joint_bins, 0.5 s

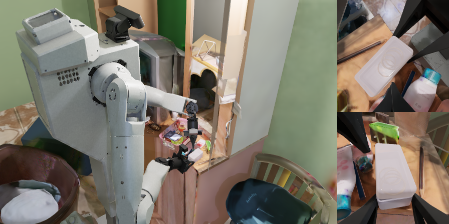R joints 24 -31 35 108 -23 2 -37, 381 -137 14, 93 2 -37, 2 -100 0, 42. L joints 37 25 -67 -87 -12 10 72, 434 -96 58, -31 -46 -83, -80 60 -4, 0. Camera -426 -1042 1155, 49 67 -56, 81 -59 0

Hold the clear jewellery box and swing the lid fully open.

128 129 128 128 129 128 128 92 127 127 128 133 128 122 124 0
